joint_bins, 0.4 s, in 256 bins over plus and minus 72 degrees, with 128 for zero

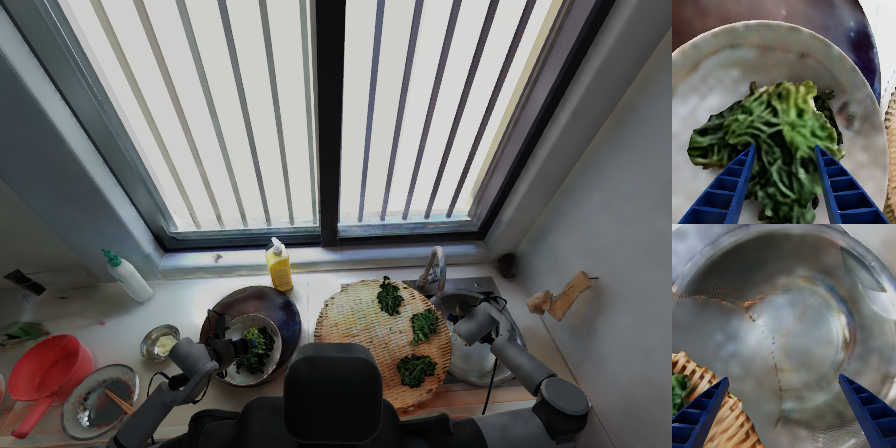R joints -25 -93 33 -104 -61 61 -21, 396 -515 298, 35 -32 -88, -61 -79 4, 100. L joints 8 60 8 -140 -124 -74 -145, 333 267 306, 50 -23 -84, 23 -89 38, 53. Camera -91 -27 1367, 69 -1 -73, 0 -100 1

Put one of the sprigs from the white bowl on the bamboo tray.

128 128 128 128 128 128 128 250 127 127 126 129 125 128 128 101
